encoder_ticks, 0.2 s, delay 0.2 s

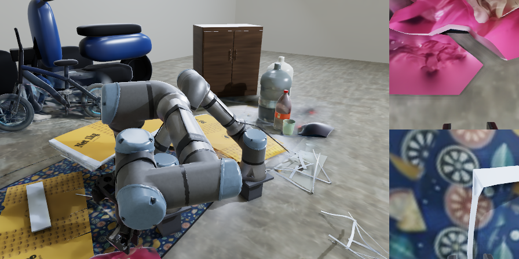R joints -16 -134 -102 -34 99 204, 254 326 2, -16 4 -99, -75 64 14, 23. L joints 77 -116 -69 88 -84 -42, -394 504 375, 15 8 -98, 48 -87 0, 30. Camera -921 611 922, 80 -44 -41, -49 -87 0
1868,521,890,1656,3175,4370,23,2921,723,1259,3053,1098,1565,30

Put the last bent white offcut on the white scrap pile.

1869,517,892,1655,3174,4372,0,2921,723,1259,3053,1098,1565,30
